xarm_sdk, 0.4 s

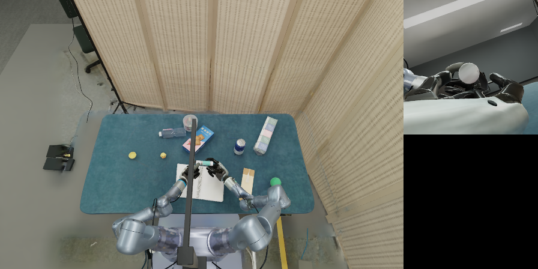R 411 -56 173, 13 83 54, 94 7 -33, 57, tips -5 95 119, -22 142 133, -26 79 87, -42 74 79, -59 69 77. L 412 -7 189, 59 -66 47, 70 14 -70, 23, tips 2 92 116, 21 117 144, 30 69 105, 44 68 91, 58 62 77. Camera -109 -31 1384, 51 1 -86, 1 -100 0
right.set_servo_cartesian([410.5, -56.3, 172.7, -31.8, -50.9, -60.0])
right.set_gripper_position(491)
right.move_thumb(-5.4, 94.8, 119.3)
right.move_index(-22.0, 141.8, 132.7)
right.move_middle(-26.0, 78.7, 86.7)
right.move_ring(-41.6, 74.4, 78.7)
right.move_little(-58.8, 68.8, 77.5)
left.set_servo_cartesian([412.2, -6.9, 189.3, -56.1, 33.0, -118.0])
left.set_gripper_position(190)
left.move_thumb(1.9, 92.5, 115.8)
left.move_index(21.0, 117.2, 144.0)
left.move_middle(29.7, 69.0, 105.3)
left.move_ring(44.0, 68.1, 91.0)
left.move_little(58.0, 62.0, 76.5)

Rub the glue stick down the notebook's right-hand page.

right.set_servo_cartesian([412.4, -45.4, 179.6, -31.8, -50.1, -60.1])
right.set_gripper_position(475)
right.move_thumb(-5.4, 94.7, 119.3)
right.move_index(-22.0, 142.0, 132.7)
left.set_servo_cartesian([412.5, -6.5, 189.8, -56.1, 32.6, -117.8])
left.set_gripper_position(0)
left.move_thumb(2.0, 92.4, 115.9)
left.move_index(21.0, 116.7, 143.8)
